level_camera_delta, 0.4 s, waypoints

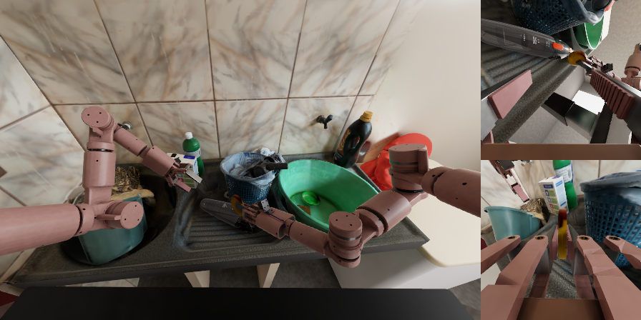R 4 502 354, -68 37 63, 73 27 63, 10. L -162 450 399, 75 64 -16, 62 -77 -18, 80. Base. Camera 716, 0 63 77, 100 0 0

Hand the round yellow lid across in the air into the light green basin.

R606506508480522462490 L498498501499500501501 B500500500
